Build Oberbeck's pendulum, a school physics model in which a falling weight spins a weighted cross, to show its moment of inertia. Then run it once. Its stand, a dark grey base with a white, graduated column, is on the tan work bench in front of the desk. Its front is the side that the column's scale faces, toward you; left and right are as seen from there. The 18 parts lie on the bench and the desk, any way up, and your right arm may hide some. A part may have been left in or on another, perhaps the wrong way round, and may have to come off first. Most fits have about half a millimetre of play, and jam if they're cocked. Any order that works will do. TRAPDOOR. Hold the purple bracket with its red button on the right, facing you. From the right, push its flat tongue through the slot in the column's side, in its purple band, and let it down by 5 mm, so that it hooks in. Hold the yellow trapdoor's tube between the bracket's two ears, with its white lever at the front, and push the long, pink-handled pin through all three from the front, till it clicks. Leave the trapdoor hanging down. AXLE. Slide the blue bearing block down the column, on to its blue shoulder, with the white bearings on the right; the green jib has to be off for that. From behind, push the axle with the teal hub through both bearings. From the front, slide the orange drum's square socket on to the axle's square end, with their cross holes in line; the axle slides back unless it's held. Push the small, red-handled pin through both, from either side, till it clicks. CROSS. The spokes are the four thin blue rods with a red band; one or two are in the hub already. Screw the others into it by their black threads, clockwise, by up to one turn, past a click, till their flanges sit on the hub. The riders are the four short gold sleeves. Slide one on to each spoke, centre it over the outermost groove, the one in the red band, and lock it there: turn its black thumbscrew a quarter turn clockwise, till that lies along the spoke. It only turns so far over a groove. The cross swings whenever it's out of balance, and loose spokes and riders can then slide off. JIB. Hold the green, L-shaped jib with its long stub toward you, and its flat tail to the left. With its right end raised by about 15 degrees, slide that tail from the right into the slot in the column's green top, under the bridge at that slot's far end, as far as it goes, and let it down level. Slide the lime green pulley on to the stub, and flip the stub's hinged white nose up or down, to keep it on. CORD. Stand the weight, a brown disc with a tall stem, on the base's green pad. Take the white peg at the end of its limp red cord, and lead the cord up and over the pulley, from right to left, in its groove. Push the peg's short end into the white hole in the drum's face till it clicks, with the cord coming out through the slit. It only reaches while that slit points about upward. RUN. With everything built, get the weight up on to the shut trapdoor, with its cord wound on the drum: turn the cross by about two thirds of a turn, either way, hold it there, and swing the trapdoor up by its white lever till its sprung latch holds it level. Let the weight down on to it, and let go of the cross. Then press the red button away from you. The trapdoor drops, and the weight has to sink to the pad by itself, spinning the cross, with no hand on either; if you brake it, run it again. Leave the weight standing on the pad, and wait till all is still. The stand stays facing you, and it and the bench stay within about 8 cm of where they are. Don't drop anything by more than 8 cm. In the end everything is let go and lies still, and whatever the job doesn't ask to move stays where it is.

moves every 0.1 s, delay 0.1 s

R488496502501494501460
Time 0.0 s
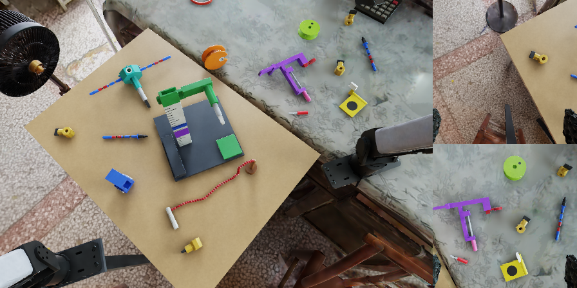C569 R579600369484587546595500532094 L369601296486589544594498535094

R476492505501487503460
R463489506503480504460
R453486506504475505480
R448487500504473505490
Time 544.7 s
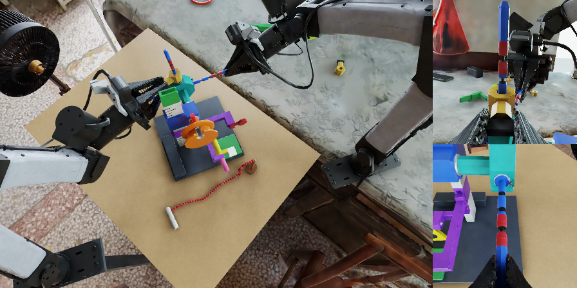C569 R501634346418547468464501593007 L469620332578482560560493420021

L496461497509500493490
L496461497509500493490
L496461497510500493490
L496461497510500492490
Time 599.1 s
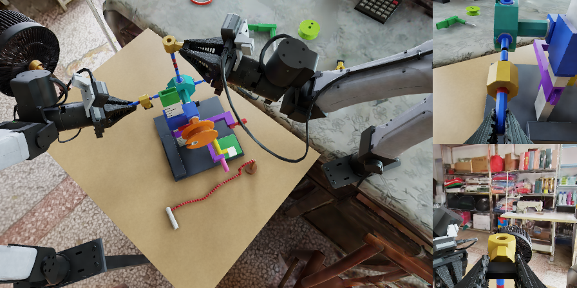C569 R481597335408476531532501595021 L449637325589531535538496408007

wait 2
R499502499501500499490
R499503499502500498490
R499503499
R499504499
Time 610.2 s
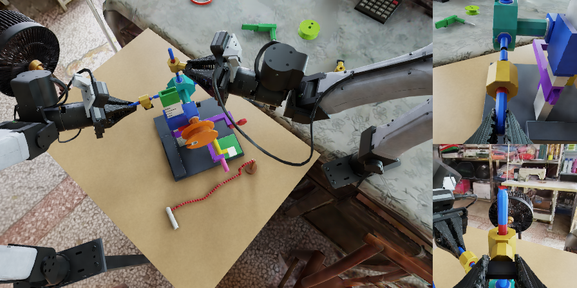C569 R481611334405498531531500595020 L449637325589531535538495407007

R501496501
R500496501
R500496500
R500496500
R500497500
R500497501
R500498500
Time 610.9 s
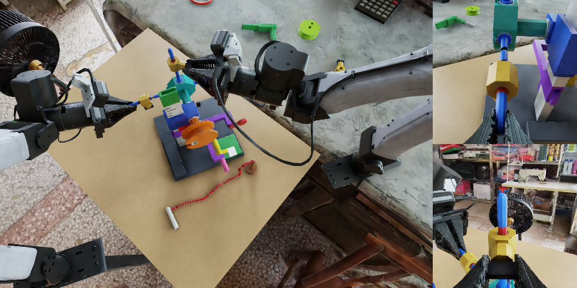C569 R481610334405498531531500595020 L449637325589531535538496407007

R501498501
R501495500501501503490
R501491501501501504490
R501492501501501504490
R501494501501501503490
R501495501
R501496501501501502490
R501496501
R501496501
R501496501
R501496501
R501496501
R501496501
R501496501
R501496501
R500497501
R500505501
R500510501499500496490
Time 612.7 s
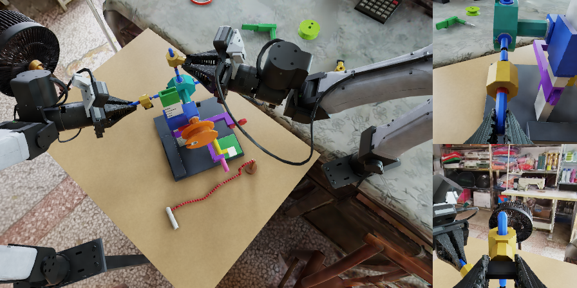C569 R481606334405492531531500595020 L449637325589531535538496407007

R500511501498500496490
R500511501498500496490
R500511500498500496490
R500510500499500496490
R500510500499500496490
R500509500499500496490
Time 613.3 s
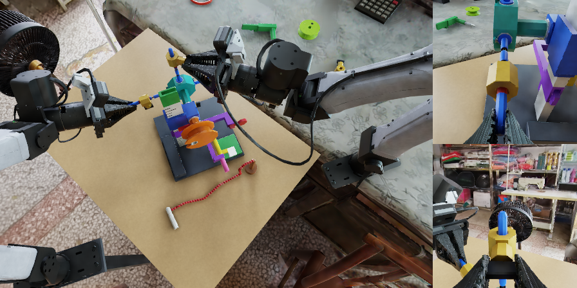C569 R481607334405493531531500595020 L449637325589531535538496407007

R500507500
R500504500
hold
hold
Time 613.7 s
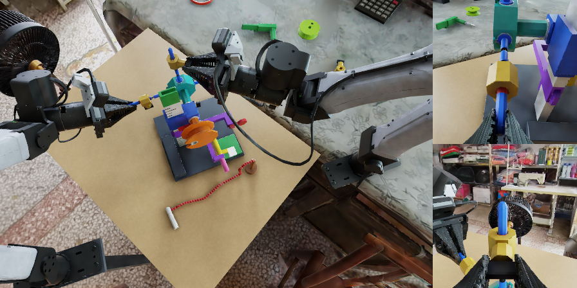C569 R481609334405496531531500595020 L449637325589531535538496407007

hold
R500504500500500499490
R500507500499500498490
R500508500499500497490
R500507500
R500505500
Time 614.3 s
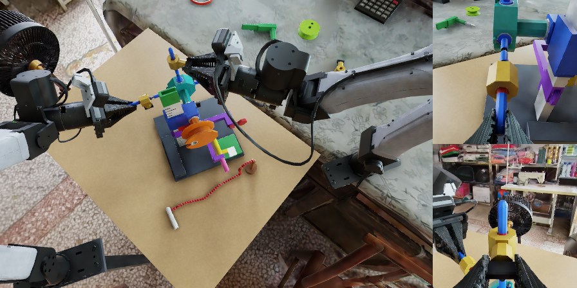C569 R481610334405497531531500595020 L449637325589531535538496407007

R500501500500500500490
R500500500
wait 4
R500500500485500506490
R500500500469499511490
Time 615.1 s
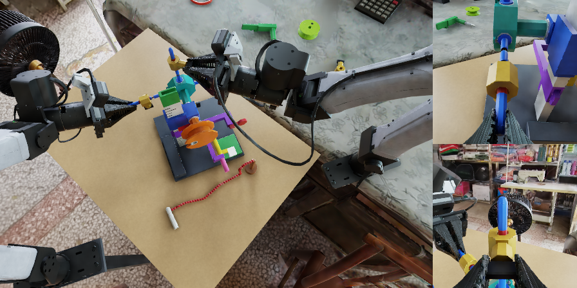C569 R481610334405497532532501595020 L449637325589531535538496407007

R500500500456499516490
R499500500449498518490
R499500500445498519490
R499500499443498520490
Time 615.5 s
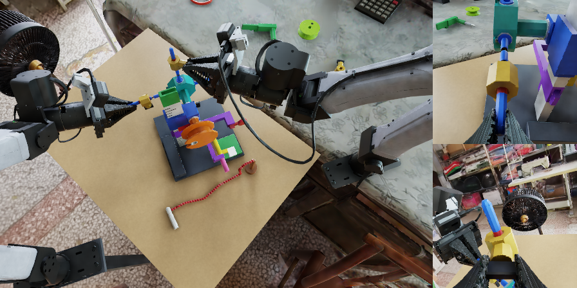C569 R481610334405497533529538588020 L449637325589531535538496407007

R499500499443498520490
R499500499442498520490
R499500499442498521490
R499500499442498521490
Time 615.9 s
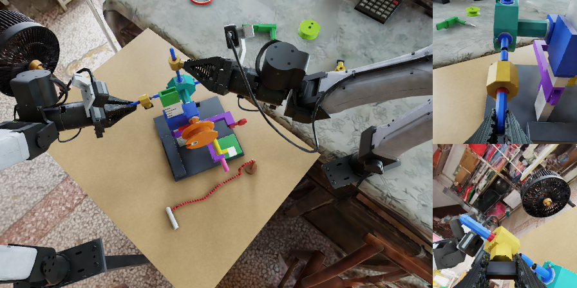C569 R481610335406498534518582555020 L449637325589531535538496407007

R499500499442497521490
R499500499442497521490
R499499499458498516490
R499499498473498510490
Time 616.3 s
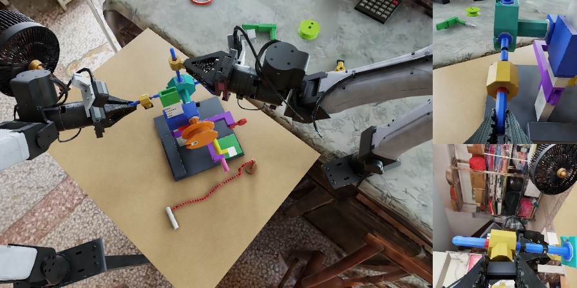C569 R481610334406499534501600506020 L449637325589530535538496407007

R499499498486498506490
R499499499491499504490
R500500500500500500490
hold
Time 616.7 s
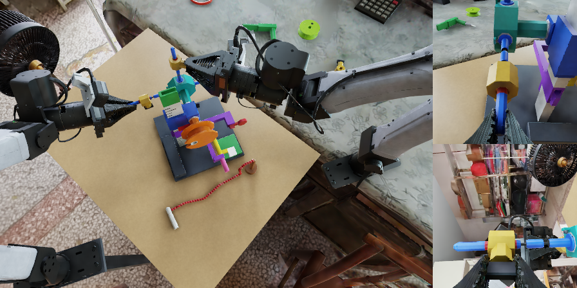C569 R481611335406500535497600493020 L449637325589530535538497407007

hold
hold
R499498499 L499497499500501499514
R499495499501499502490 L499494500501501499514
R499495499 L498494497500501499508
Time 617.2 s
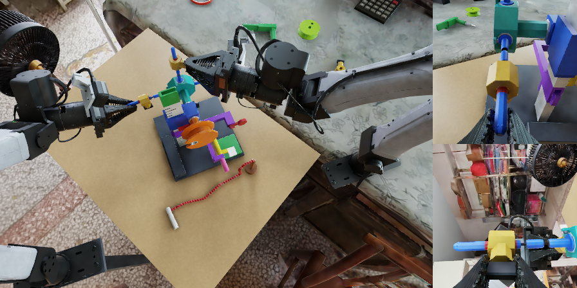C569 R481611335406500535497600494020 L449637325589531535538496407020

R499495499 L498495495499501499500
R499495499 L496494493
R498495499 L494492493
R498495498 L490488492
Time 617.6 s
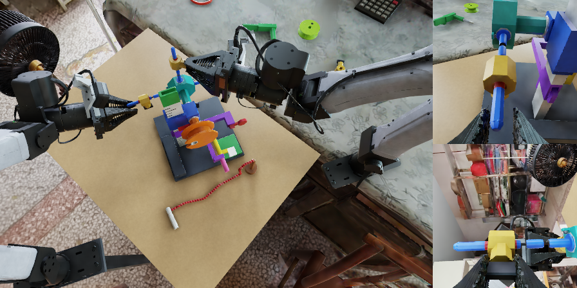C569 R481611335406500535497600494020 L449638324588532534538493408020

R498495498 L488485492503502499500
R499495499 L487480492505503498500
R499496499 L488478493506503498500
R499496499 L487477492506504498500
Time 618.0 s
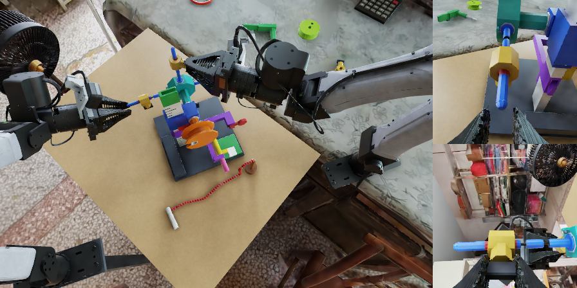C569 R481611335406500535497600494020 L445637323588533535539493408020

R498496498 L486477490505504498500
R499496499 L485475490504504498509
R499496499 L485473490503503498509
R499496500 L492461498505503497505
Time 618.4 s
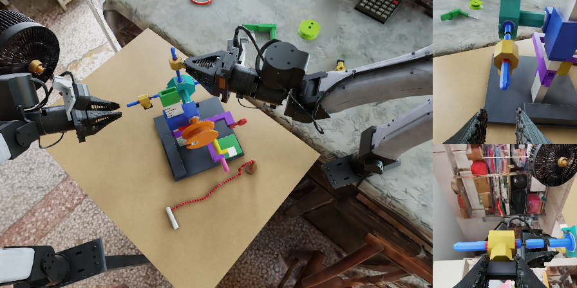C569 R481611335406500534497600494020 L440635322588533535540493408027

R499496499 L498451505507502497500
R499496500 L502448508508501497500
R499496500 L510448510507501495500
R499496500 L518451510504501494500
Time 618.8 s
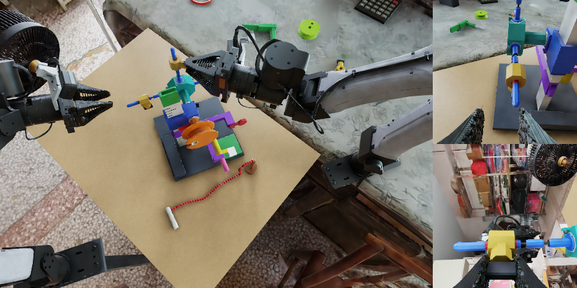C569 R481611335406499534497600494020 L438624325587531538541497409029

R500496500 L521455512502501494500
R500498500500501501490 L526452511505501493500
R501500501499501500490 L527452512506501493500
R501501501 L526456511506500494500
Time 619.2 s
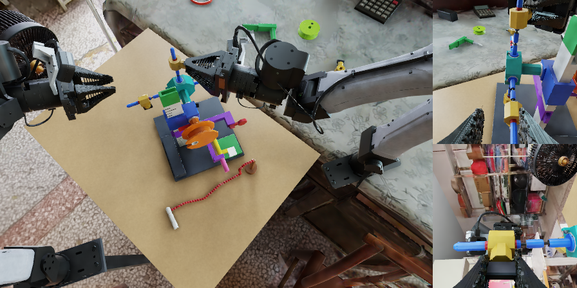C569 R481611335406499534497600494020 L446615327590526535538494408029

L530455511507500494500
R501501501 L531459512507500494500
L531463511506500495500
L521471512506499496500
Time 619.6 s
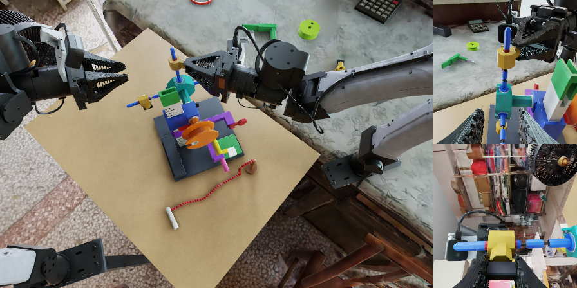C569 R481611335406499534497600494020 L456606328592521532534494406029

L518479513505498497500
L516485512505498497500
L518487512505499498500
L517486511505499498500
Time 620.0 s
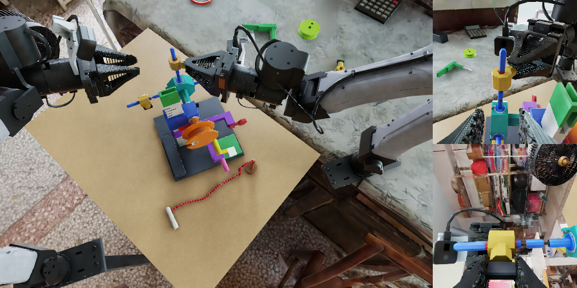C569 R481611335406499534497600494020 L461605329593520532534493406029

L514485511506498498500
L512484510506498497500
L511484510506498497500
L511485510506499498500
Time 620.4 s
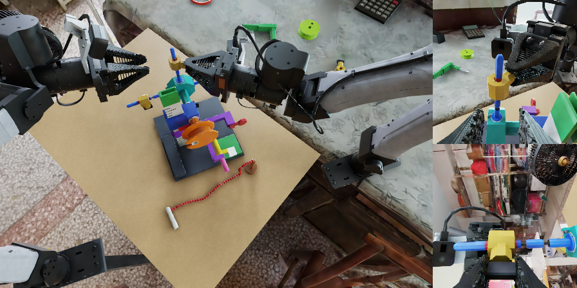C569 R481611335406499534497600494020 L465605330593520531533492406029

L511485510506499498500
L509484509507499498500
L506484508507498498500
L504484508507498498500
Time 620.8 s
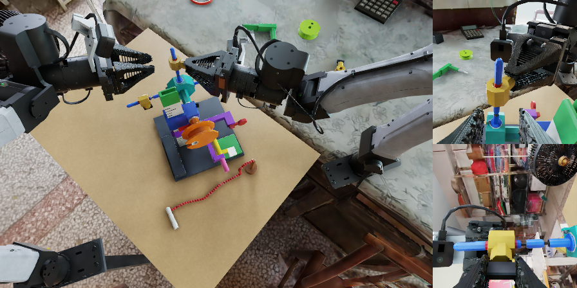C569 R481611335406499534497600494020 L467605331593520531533492406029

L504484507506498498500
L503484507506499498500
L504484506506499497500
L503486506506499498500
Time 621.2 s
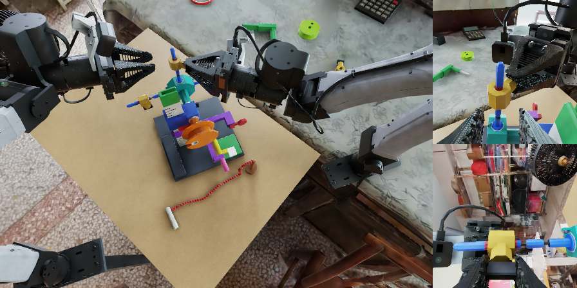C569 R481611335406499534497600494020 L467603332593519532534494406029

L502491504504499498500
L501495502
hold
hold
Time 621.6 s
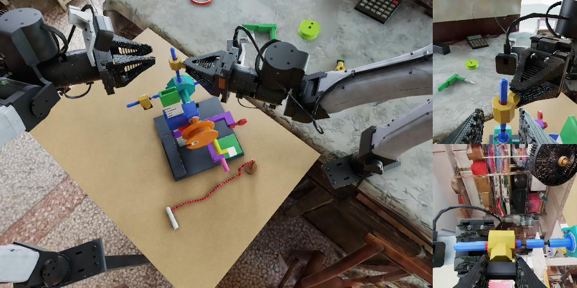C569 R481611335406499534497600493021 L468601333593516534535498406029

L500502500
L500502500
L500502500
L500502499
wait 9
L507502504499499501500
L513503507
L513503508499498501500
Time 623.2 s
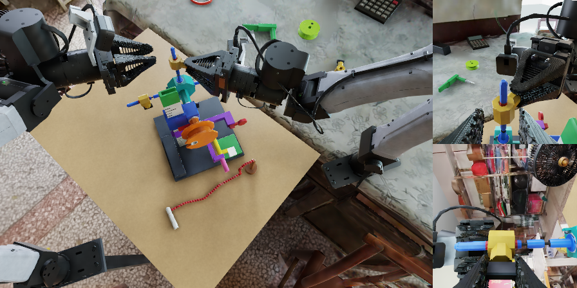C569 R481611335406499534497600493020 L470602333593516533534497406029

L513500509
L511496509
L511494508502499499500
L508493508
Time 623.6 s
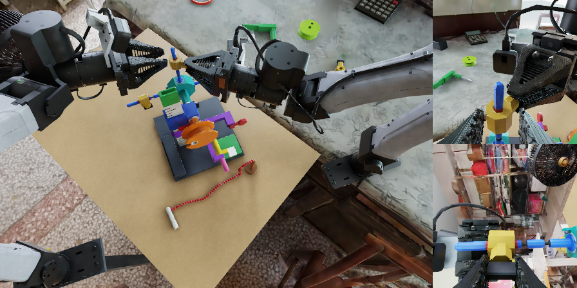C569 R481611335406499534497600493020 L474604334592518534535495406029

L506493508
L507492507
L509492506503500499500
L509492506503501499500
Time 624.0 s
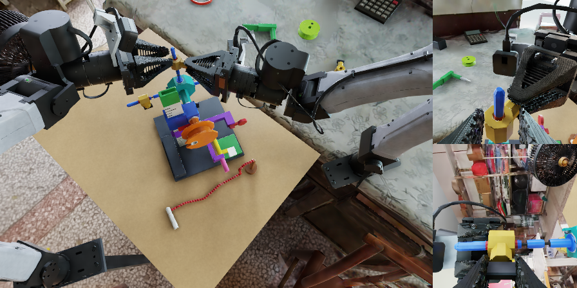C569 R481611335406499534497600493020 L476605335592519533535495406029

L508492507
L505492507
L503492505
L502492505
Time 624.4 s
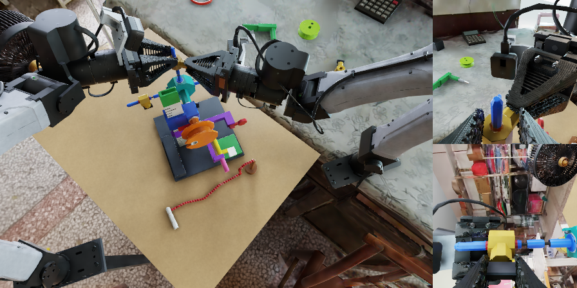C569 R481611335406499535497600493020 L478605335593519533534495406029

L501491504503499499500
L501491504
L501491504
L501492504
L501495503
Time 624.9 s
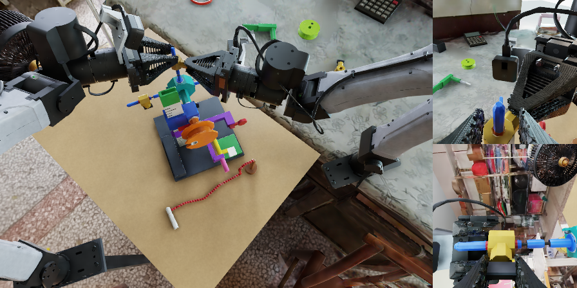C569 R481611335406499535497600493020 L478603336593517534535497406029

hold
hold
hold
hold
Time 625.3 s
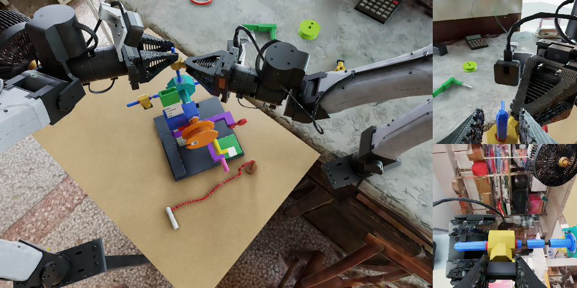C569 R481611335406499535497600493020 L478603337593517534535497406029

L500500499500501500495
L500500499500501500495
L500500500500500500495
L500500500500500500495
L500500500500500500495
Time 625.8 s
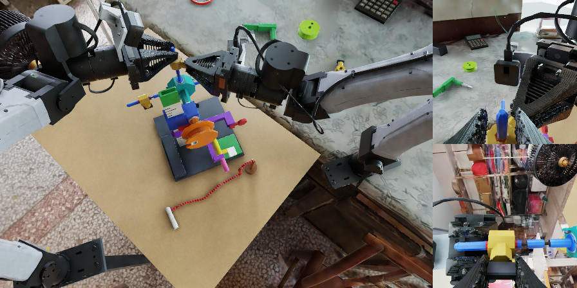C569 R481611335406499535497600493020 L478603337593517534535497406022

L500501500500500500495
L500500500500500500495
L500500500500500500495
L500500500500500500495
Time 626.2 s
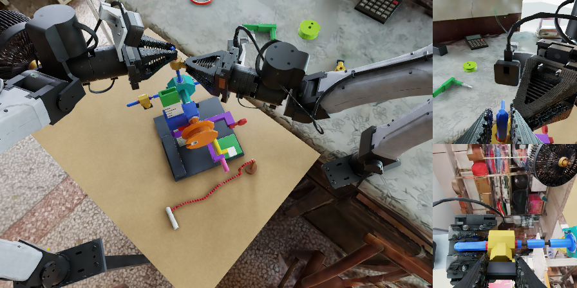C569 R481611335406499535497600493020 L478603337593517534535497406015

L500500500500500500495
L500500500500500500495
L500500500500500500495
L499501500500500500495
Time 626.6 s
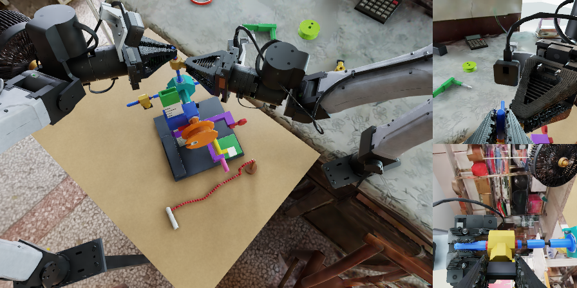C569 R481611335406499535497600493020 L478603337593517534535497406008

L499501500500500500495
L499500500500500500495
L499500500500500500508
hold
hold
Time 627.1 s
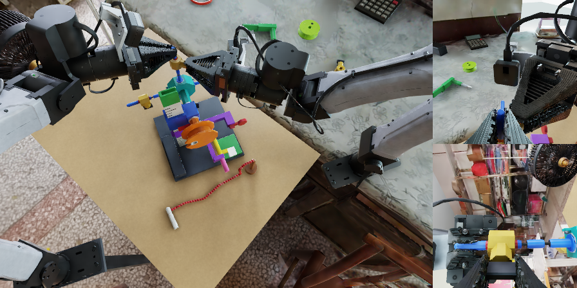C569 R481611335406499535497600493020 L478603337593517534535497406008

hold
hold
R500500500500500500521
R500499500500500500521
R501507499499500498514
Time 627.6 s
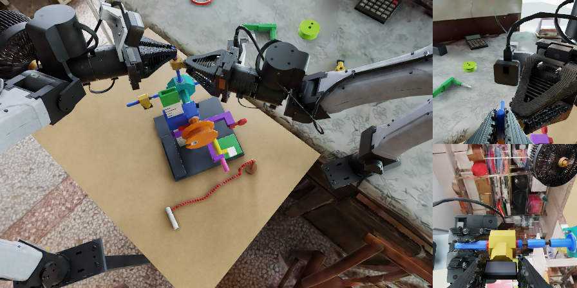C569 R481610335406499535496600494039 L478603337593517534535497406008

R502517500498500495500
R511520499498501494500
R521521500499502493500
R532517498502502492521
